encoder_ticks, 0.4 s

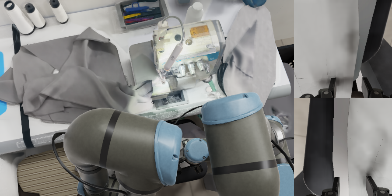R joints -4 -120 -163 8 91 -17, 142 -110 43, -2 -6 -100, 98 21 -3, 42. L joints -116 -125 -163 0 113 63, 112 216 44, -10 45 -89, -99 2 12, 42. Camera 103 86 1231, 27 -6 -96, -20 -98 0
1998,678,199,2135,3086,1859,42,730,628,189,2050,3334,2769,42

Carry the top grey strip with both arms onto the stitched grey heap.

1998,675,199,2139,3086,1859,38,730,628,189,2050,3334,2769,38
